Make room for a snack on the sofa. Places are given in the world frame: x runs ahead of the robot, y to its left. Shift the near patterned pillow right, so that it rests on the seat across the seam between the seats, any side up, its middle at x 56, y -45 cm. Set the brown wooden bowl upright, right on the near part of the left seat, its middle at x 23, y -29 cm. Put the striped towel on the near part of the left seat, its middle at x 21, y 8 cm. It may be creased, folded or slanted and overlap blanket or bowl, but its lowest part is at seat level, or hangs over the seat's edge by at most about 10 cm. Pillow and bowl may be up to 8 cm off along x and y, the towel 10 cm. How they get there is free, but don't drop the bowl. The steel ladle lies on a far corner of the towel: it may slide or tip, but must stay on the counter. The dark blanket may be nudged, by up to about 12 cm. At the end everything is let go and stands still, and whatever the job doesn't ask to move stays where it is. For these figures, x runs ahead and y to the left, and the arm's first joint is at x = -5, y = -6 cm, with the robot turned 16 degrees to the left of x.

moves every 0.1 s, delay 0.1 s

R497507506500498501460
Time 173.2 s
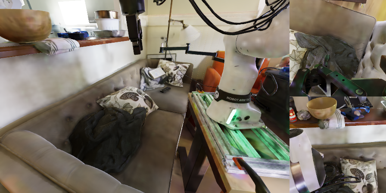C530 R497522358512599498493499400087e605426357

R494513512501495501460
R487531528502489503460
R480546543503484505460
R476558555503480506460
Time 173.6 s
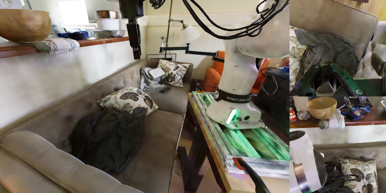C530 R495526361511599499499499400058e603426358

R475564561503478506460
R474566563504477505460
R473566562504477506467
R472565561504476506478
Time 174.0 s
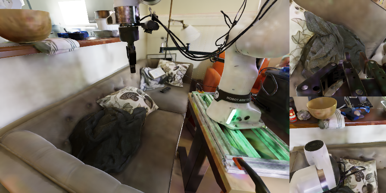C530 R489542375505600503517502402022e593425360

R471565561504476506488
R471565562505476506500
R470565563505476506500
R469565563505476506500
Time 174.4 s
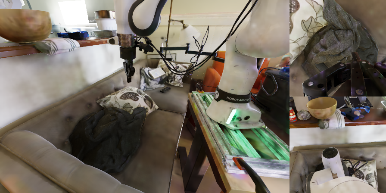C530 R481564394496600506542507409000e574428366

R466565563505476506500
R465566563504476506500
R464567563504476506500
R465562557503478506500
